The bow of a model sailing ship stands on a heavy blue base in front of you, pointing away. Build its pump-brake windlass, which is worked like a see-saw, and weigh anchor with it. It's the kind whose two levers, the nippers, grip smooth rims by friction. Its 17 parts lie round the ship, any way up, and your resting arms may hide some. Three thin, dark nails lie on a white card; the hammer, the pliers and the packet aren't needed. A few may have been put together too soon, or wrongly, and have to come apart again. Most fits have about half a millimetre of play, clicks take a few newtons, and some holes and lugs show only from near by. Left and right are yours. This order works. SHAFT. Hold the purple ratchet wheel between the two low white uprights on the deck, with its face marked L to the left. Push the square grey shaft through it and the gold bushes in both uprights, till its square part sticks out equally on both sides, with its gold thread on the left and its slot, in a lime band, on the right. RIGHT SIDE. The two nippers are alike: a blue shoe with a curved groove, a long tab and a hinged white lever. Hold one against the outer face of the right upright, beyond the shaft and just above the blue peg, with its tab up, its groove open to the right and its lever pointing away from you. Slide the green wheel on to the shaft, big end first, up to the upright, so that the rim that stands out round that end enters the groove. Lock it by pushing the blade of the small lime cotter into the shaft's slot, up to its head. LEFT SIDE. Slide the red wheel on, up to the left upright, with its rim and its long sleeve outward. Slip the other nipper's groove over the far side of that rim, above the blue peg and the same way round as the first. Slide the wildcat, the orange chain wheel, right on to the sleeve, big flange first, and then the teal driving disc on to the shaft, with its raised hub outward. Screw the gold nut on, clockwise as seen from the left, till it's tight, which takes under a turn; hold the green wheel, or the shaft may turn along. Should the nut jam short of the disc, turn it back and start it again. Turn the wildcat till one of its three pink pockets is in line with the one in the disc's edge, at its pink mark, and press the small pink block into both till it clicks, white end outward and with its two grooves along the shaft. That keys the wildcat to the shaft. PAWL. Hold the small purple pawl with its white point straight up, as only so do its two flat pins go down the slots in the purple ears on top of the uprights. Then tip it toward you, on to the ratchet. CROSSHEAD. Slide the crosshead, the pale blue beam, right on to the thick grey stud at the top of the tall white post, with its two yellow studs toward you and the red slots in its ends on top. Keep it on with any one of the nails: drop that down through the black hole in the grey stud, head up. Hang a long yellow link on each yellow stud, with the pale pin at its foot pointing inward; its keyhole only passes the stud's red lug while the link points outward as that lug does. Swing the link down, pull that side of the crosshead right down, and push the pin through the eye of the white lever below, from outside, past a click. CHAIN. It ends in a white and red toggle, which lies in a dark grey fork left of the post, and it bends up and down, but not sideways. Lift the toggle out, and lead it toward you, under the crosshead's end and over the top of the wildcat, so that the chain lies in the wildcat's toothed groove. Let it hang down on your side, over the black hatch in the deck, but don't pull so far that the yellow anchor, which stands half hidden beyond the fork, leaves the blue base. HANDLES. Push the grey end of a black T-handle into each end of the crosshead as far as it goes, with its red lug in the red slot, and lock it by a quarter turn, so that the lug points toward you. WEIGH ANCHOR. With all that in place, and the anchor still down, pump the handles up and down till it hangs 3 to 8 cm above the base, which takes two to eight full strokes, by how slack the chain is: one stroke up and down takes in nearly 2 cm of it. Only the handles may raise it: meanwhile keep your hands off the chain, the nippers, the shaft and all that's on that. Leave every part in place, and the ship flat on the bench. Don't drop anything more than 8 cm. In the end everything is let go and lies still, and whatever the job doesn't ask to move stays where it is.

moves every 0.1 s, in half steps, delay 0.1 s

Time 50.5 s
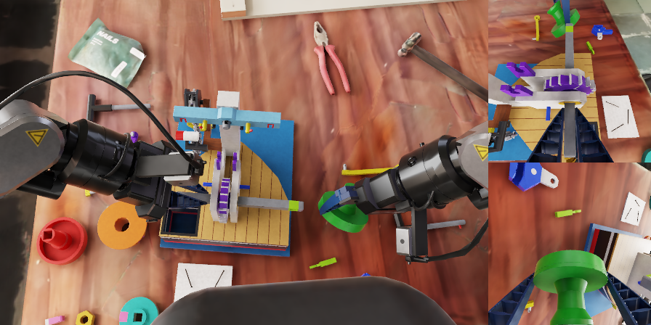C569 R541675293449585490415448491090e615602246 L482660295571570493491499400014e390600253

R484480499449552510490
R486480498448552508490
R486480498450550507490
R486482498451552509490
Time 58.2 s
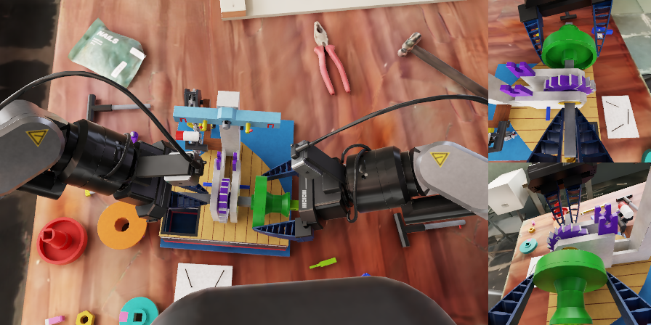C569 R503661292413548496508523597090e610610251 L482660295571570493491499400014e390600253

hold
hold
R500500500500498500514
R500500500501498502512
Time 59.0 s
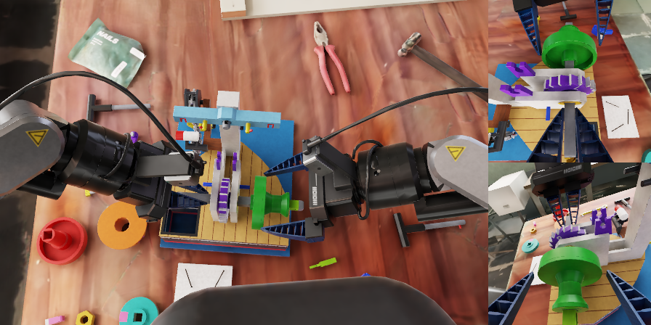C569 R508659292413549495507522597100e612607249 L482660295571570493491499400014e390600253

R583550460516476469460
R587570451519472461460
R583570447518470464460
R577564449517472467463
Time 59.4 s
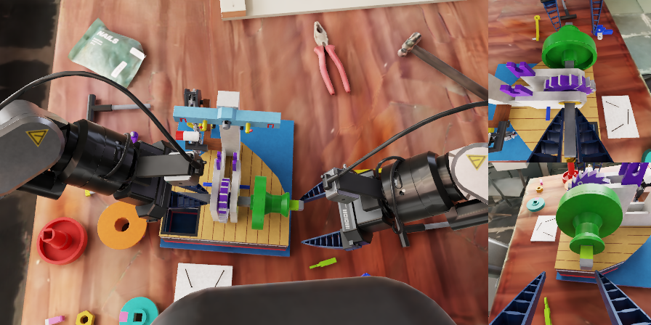C569 R525669285427568489493509599061e616600245 L482660295571570493491499400014e390600253

R571558455515476468476
R562552459512478471490e507488483
R550542466509482478500e506496486
R543536469507486483500
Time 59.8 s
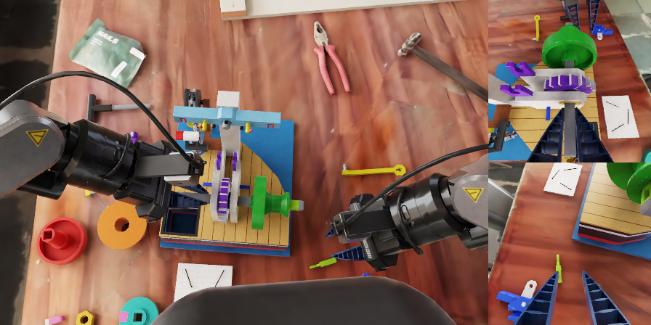C569 R538680277446583487478501597031e617595242 L482660295571570493491499400014e390600253

R526520480504492489500
R511508490
R504502495
R505502497
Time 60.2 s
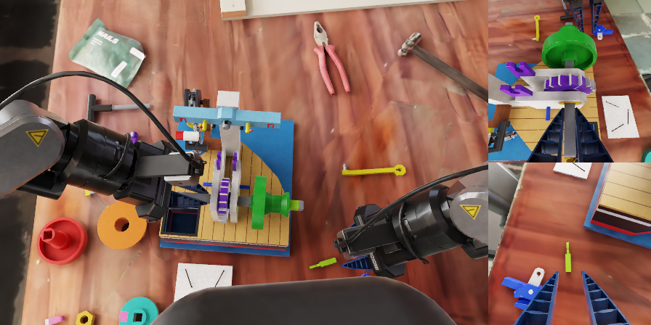C569 R542684274451586487473500596031e618594241 L482660295571570493491499400014e390600253

R504502498
R504502498
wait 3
R495514498
R489524496
R486526494
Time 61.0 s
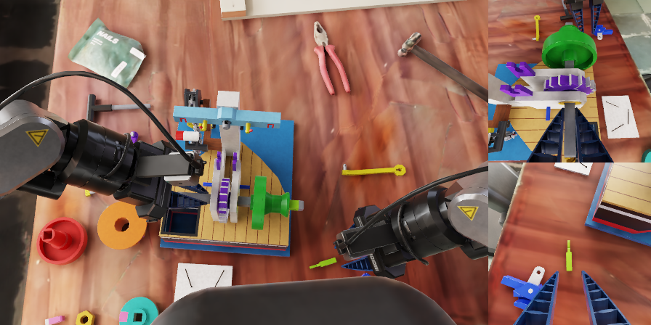C569 R542685274452587486473500596031e618596241 L482660295571570493491499400014e390600253

R487522496
R491514496
R492510497
R492510497
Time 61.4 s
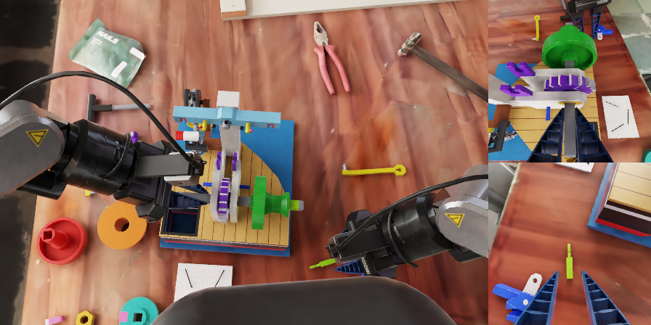C569 R540689273452587486473500596031e617599242 L482660295571570493491499400014e390600253

R492510497
R492510497
R493512499
R492510497
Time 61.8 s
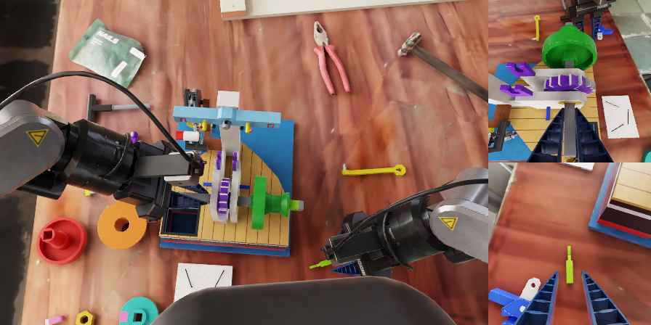C569 R539691273452587486473500596031e616601243 L482660295571570493491499400014e390600253

R495508498
R497504499
hold
R497500499500500500469
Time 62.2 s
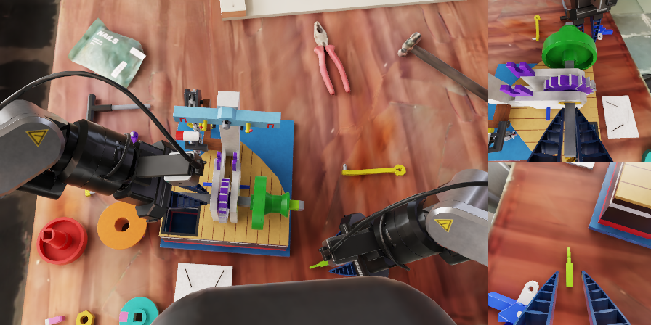C569 R538693273452587486473500596031e616602243 L482660295571570493491499400014e390600253

R497500499500500500469
R497500499501498502483
R499500498501500502492
R500500500498502501492
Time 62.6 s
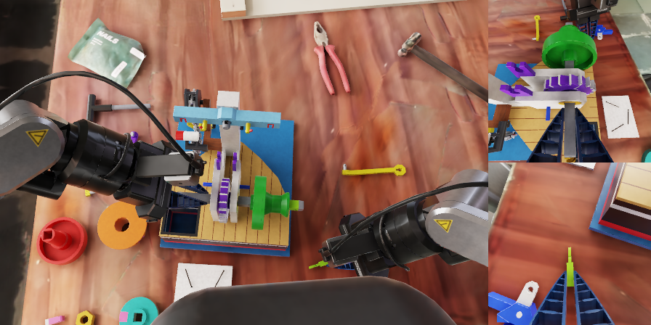C569 R538693272452587486472500596008e616603243 L482660295571570493491499400014e390600253

R502500499499500498492
hold
hold
hold
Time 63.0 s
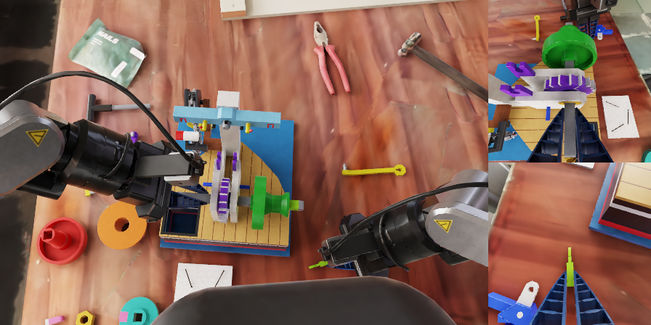C569 R538693272452587486473500596008e616602243 L482660295571570493491499400014e390600253

hold
R500476500
R500454500
R497444504493510508492
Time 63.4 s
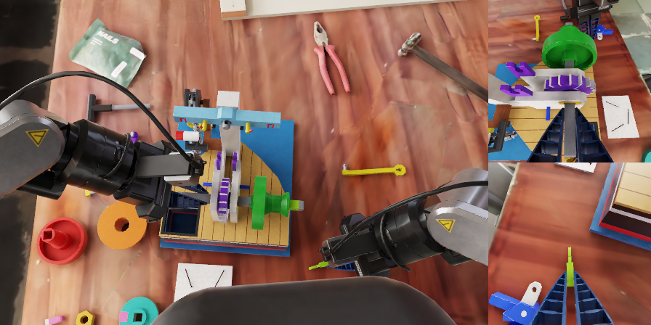C569 R538688272452586486473501596008e616600242 L482660295571570493491499400014e390600253

R495446503481520516492
R497462504471532522492
R496476505464540527492
R495480503460544532492
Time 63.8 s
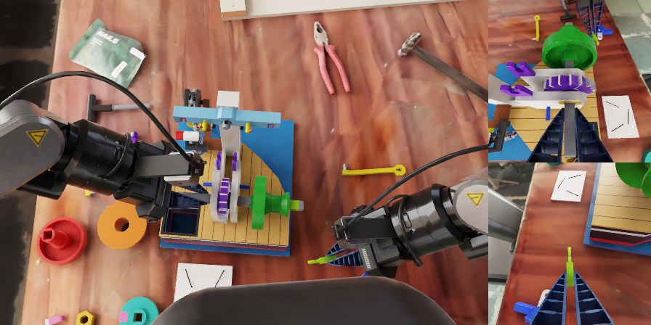C569 R535679272437576482488514598008e618597240 L482660295571570493491499400014e390600253

R492480502455548534492
R491480500453548535492
R491480500455548534492
R491480500455548534492
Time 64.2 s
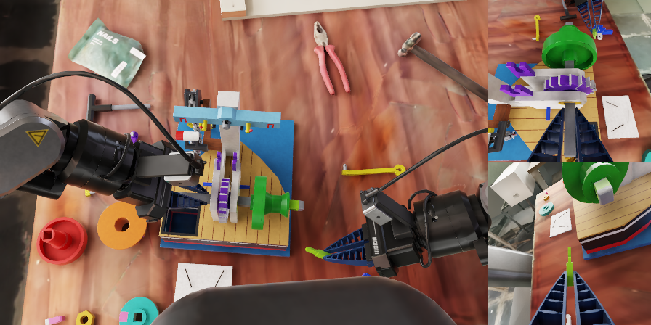C569 R532673273413547489515549586008e619602233 L482660295571570493491499400014e390600253

R490480498453548535492e501538445
R492480497453548535492e499540440
R492478497454548537492
R490480498454548537492
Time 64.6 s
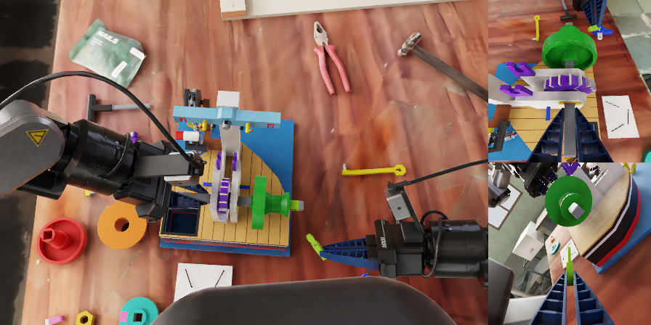C569 R530668274403524507523576561008e619607224 L482660295571570493491499400014e390600253

R489478496454548537492
R489478496454546537492
R489480496455544534492
R487480497460540532492
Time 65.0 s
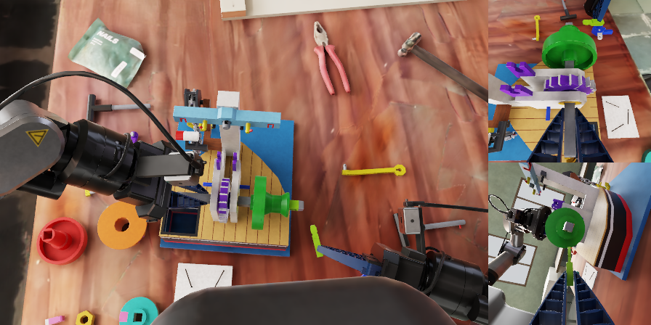C569 R528663274407505535515596525008e617612210 L482660295571570493491499400014e390600253

R487480497464538530492
R464488500476526519492
R440492501488514511492
R450492516495504507492
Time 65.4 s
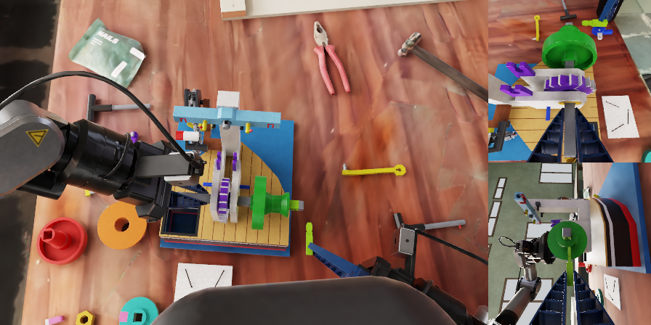C569 R522661275417501555502600501008e613616199 L482660295571570493491499400014e390600253

R471494531
R488496524e493518508
R496496509e494510496
hold
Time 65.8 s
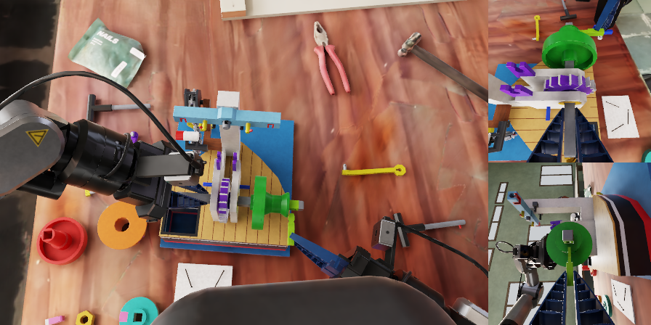C569 R517660279417500556499600500009e611621200 L482660295571570493491499400014e390600253

hold
hold
R501500502500502496492
R502500504499504494492
R502498504
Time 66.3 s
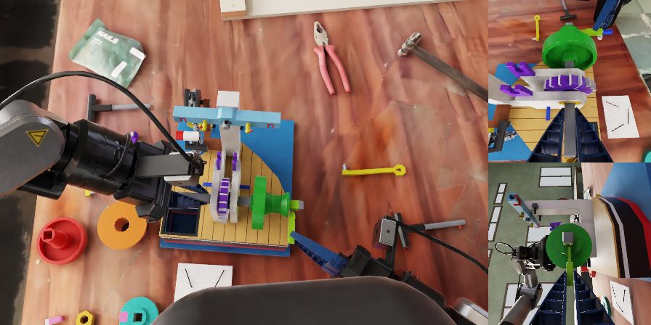C569 R517660279418501557501600500009e611621199 L482660295571570493491499400014e390600253

R503500505
R503500505
R502500508
R502502508
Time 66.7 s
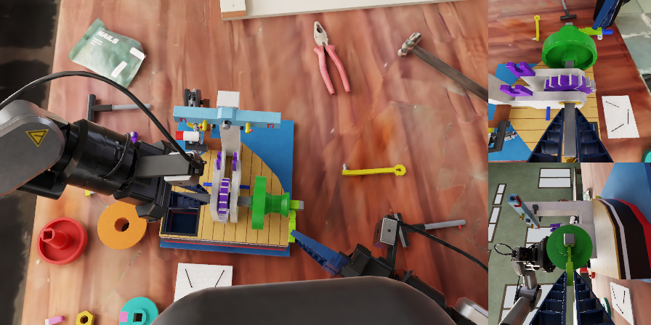C569 R517659280418502557502600500009e611621199 L482660295571570493491499400014e390600253

R502502508
R501500511
R502500513
R501500511
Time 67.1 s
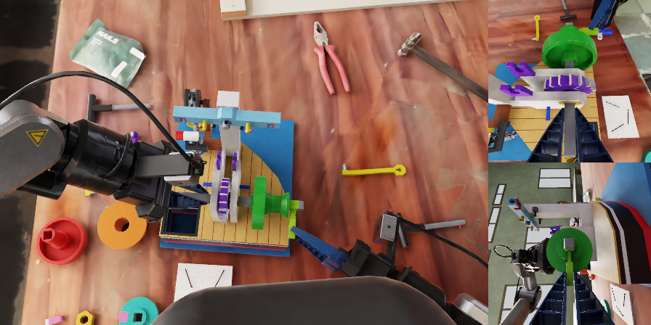C569 R517660282418502557502600499009e611621200 L482660295571570493491499400014e390600253

R500500509
R501500506
R501500506
R501500506
